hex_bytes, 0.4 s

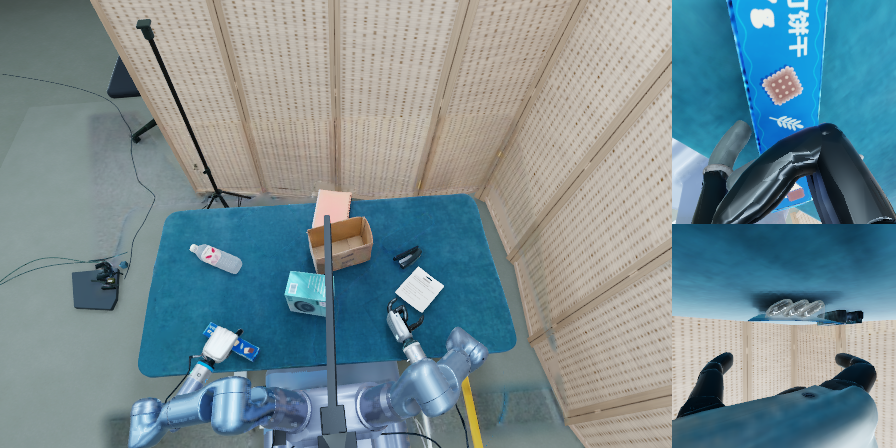R 243 1303 477, 58 31 75, -79 0 61, 99, tips 10 72 136, 5 156 140, -8 83 87, -26 81 81, -40 82 67. L -375 1348 368, 30 94 14, 48 -28 83, 56, tips 17 93 117, 33 137 135, 33 87 88, 41 86 64, 54 83 52. Camera 1383, -1 84 54, 100 1 0

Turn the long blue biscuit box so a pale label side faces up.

8008008008008008000448008008008008008008008008008008008008008008007F580B8057C97A2819CE07F38287D08007B37F7800800800800800800800800800
